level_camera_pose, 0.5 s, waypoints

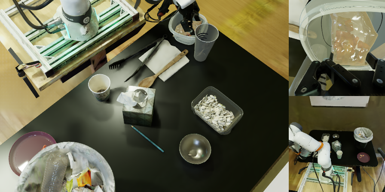R 237 1101 924, 47 85 -23, 39 4 92, 79. Camera 1168, 0 89 46, 100 0 0
R559775481547585477539504592079

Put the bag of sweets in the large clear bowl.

R559775481547585477539504592088
